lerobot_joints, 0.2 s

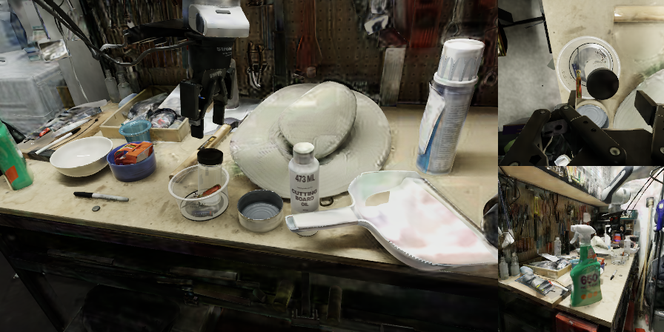R joints -15 24 -29 -92 13 104 51, 484 -384 164, -13 14 -98, 98 -15 -15, 72. Camera -25 -627 449, 79 27 -56, 27 -96 -8
{"j1.pos": -15.2, "j2.pos": 23.9, "j3.pos": -28.6, "j4.pos": -92.3, "j5.pos": 12.8, "j6.pos": 103.5, "j7.pos": 51.4, "grip.pos": 82}

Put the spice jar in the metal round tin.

{"j1.pos": -16.1, "j2.pos": 26.4, "j3.pos": -28.4, "j4.pos": -89.7, "j5.pos": 13.7, "j6.pos": 102.5, "j7.pos": 50.8, "grip.pos": 82}
